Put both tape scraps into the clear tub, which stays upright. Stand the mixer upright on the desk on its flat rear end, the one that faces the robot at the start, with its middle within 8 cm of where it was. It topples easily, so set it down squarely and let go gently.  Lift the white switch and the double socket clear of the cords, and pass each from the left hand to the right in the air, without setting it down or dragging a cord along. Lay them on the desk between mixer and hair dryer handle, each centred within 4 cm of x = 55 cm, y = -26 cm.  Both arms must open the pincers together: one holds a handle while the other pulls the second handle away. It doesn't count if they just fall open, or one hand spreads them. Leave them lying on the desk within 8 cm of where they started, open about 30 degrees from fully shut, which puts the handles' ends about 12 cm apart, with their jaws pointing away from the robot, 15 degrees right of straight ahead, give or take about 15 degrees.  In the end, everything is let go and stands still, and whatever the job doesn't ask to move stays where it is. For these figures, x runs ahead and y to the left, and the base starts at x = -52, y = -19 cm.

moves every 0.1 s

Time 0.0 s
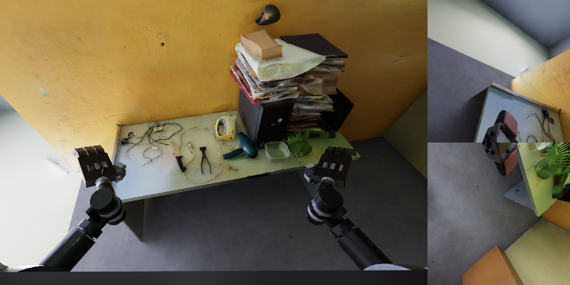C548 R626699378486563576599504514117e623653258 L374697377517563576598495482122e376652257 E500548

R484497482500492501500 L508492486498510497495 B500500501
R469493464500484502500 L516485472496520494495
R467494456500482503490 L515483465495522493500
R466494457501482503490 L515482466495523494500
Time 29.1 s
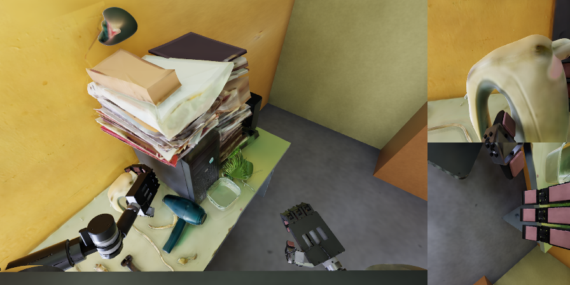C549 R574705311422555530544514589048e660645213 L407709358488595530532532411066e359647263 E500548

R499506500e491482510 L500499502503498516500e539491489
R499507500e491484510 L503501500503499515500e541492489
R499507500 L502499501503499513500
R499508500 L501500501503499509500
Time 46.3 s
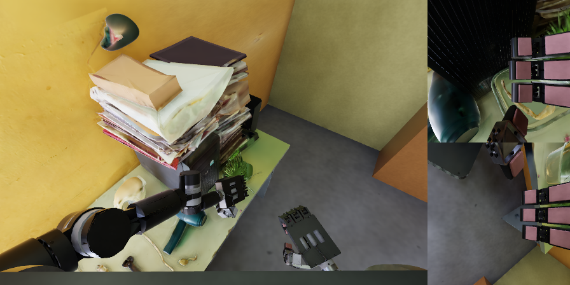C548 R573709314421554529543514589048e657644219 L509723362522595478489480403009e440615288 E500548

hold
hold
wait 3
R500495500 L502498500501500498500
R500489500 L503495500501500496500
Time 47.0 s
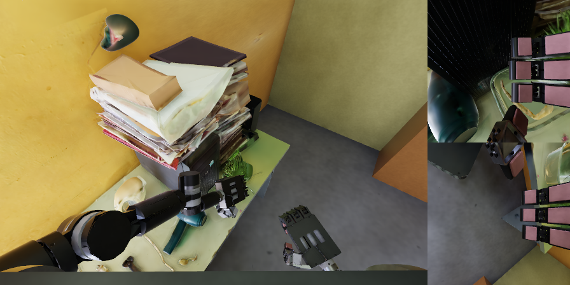C548 R573708314422555529543514589048e657644218 L510723362524595478488481403009e440616286 E500548

R500486500e493489486 L503492498501500496500
R500486500e491490483 L503491499501500497500
R501487499 L503492499500500497500
R500487499 L504493498500499496500
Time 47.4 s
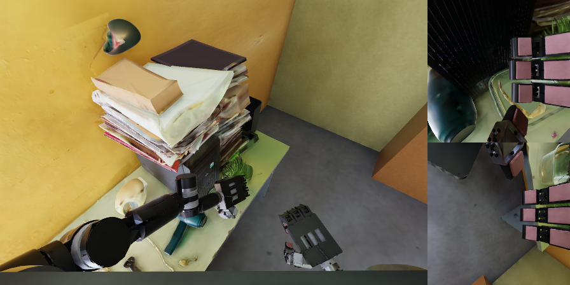C548 R572708314422555530544514589048e653646212 L510725361529593479487482403009e438622283 E500548

R500486500 L503492499500500496500
R500486500e495490491 L504492499500500496500
R500470500e496481486 L508482496501499491500e503501476
R500455499 L513473491502499485500e505523445
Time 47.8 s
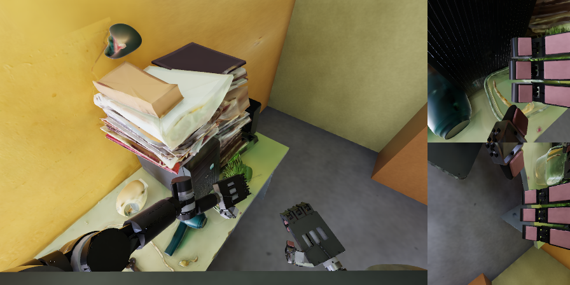C548 R572700313422555530544514589048e653643208 L513721360540589480486484402009e438625275 E500548

R500469500 L512470474501497484511
R500491500 L518469458501496483511e495539418
L503480454499494485512e489529428
L488485458499494488509
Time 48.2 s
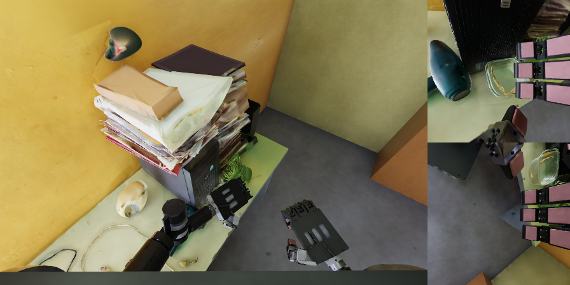C548 R574699314421555529543514589048e656644207 L517714345562577484491487401029e438642244 E500548

L470491463499494491511
L457494468499493493507e470518445
L452496469499493494500e462518450
L452496468500494494500
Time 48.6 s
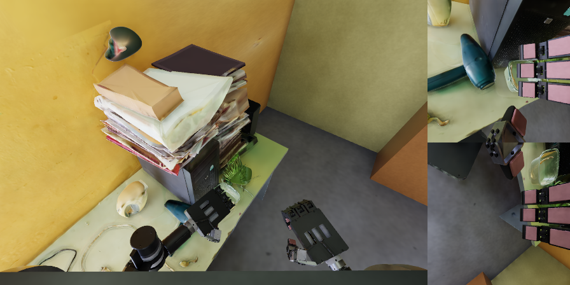C548 R574699313421555529543514589048e656644207 L500710331572569490500486401037e427648221 E500548

L452496468499494494510
L451496469499494494509
L451496470499494494500e458502460
L452497469498494494500e457499461
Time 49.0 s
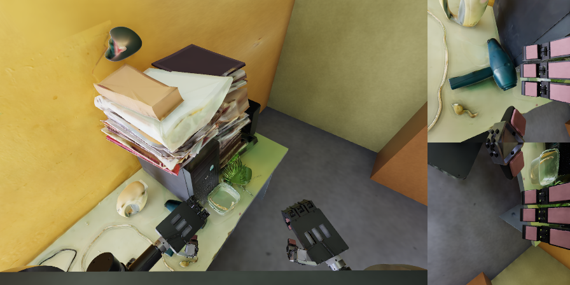C548 R574699314421555529543514589048e656644207 L480708318579561496507485401046e413648203 E500548

L452496469499494495509
L451496469499493494508
L472498482499496496507
L493500495499499499505
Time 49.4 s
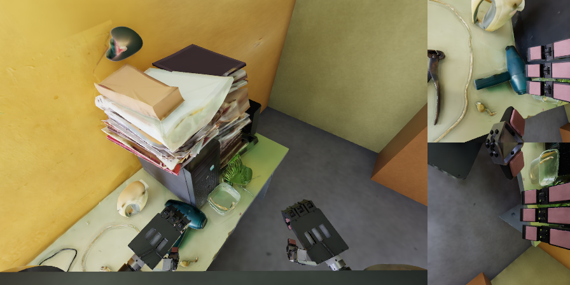C548 R573699314421555529543514589048e656644207 L465707309583556501513483402059e404645191 E500548

hold
hold
hold
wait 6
R500507500e501506500 L500507500e500506500
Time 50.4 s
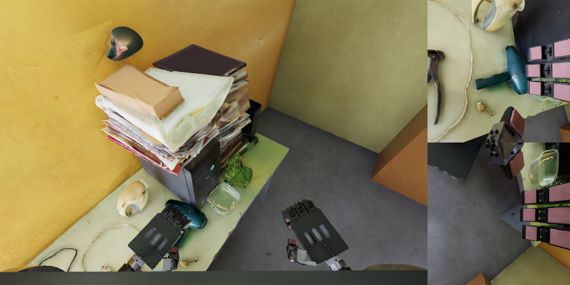C548 R573699314421554529543514589048e656644207 L465707309583556501513483402059e404646191 E500548

R500514500e501513500 L500514500e500513500
R500518500e500518500 L500518500e500518500
R500518500e500518500 L500518500e500518500
R501518500e500518500 L500518500e500518500
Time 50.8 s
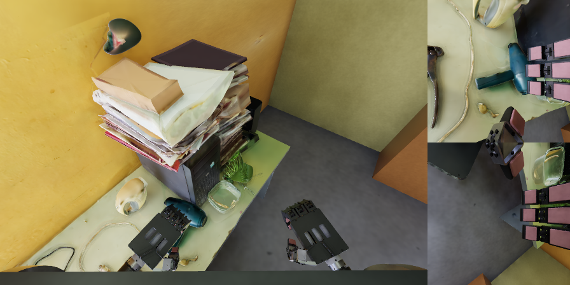C548 R572699314422554530544514589048e653644207 L463707310583556501512483402059e401645192 E500548

R501518500e500518500 L500518500e500518500
R500518500e500518500 L500518500e500518500
R500518500e500518500 L500518500e500518500
R500518500e500518500 L500518500e500518500
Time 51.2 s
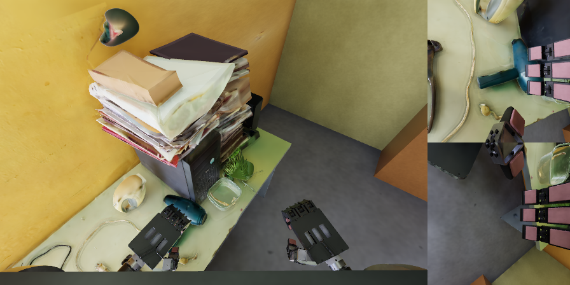C549 R574700311422555530543514589048e656645204 L465708306583556501513483402059e404646188 E500548

R500518500e500518500 L500518500e500518500
R500518500e500518500 L500518500e500518500
R500518500e500518500 L500518500e500518500
R500518500e500518500 L500518500e500518500
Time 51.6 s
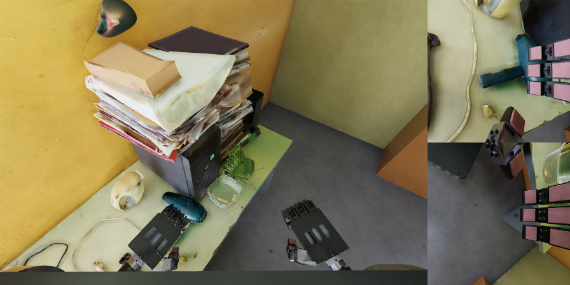C549 R568700311422555530543514589048e650645205 L459708307583556501513483402059e398646189 E500548

R500518500e500518500 L500518500e500518500
R500517500e500518500 L500518500e500518500
R500511500e500512500 L500512500e500512500
R500506500e500506500 L500506500e500505500
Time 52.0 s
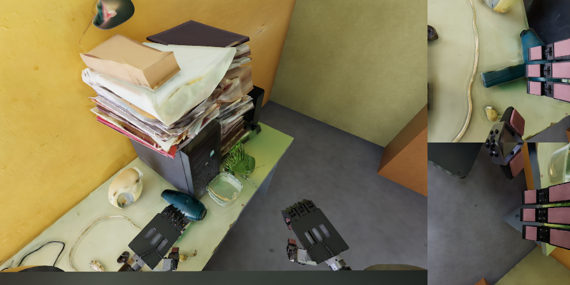C548 R572697312422554530543514589048e654641206 L464705308583556501513483402059e402643190 E500548

R500503499e500503500 L500503500e500503500
R500503500e500504500 L500503500e500504499
R500503500e500505500 L500502500e500505499
R500503500e501506499 L500502500e501505498
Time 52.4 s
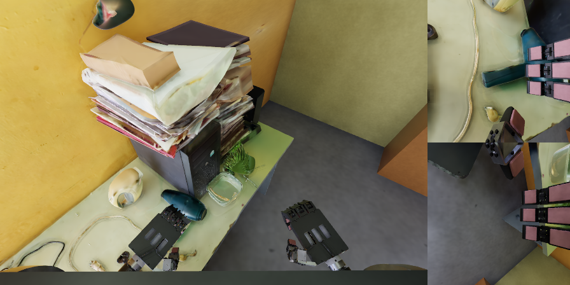C548 R572698312422555530543514589048e654642206 L464706308583556501513483402059e402643190 E500548

R500503500e501507499 L500503500e501506498
R500504500e500505500 L500504500e500505499
R500503500e500503500 L500503499e500503500
R500503500e500504500 L500503500e500504499
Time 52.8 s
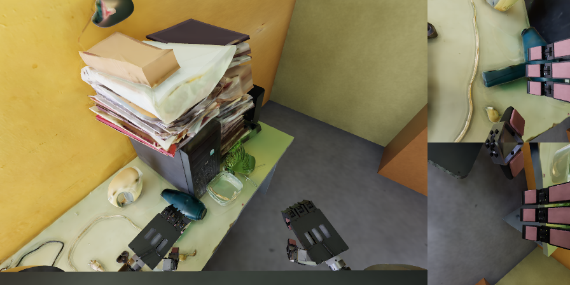C549 R571699314422555530544514589048e653643207 L462707310583556501512483402059e401645192 E500548

R500503500e500505500 L500503500e500505499
R500503500e501506499 L500503500e500506499
R500503500e501506499 L501503500e501506498
R500504500e500505500 L500504500e501505499
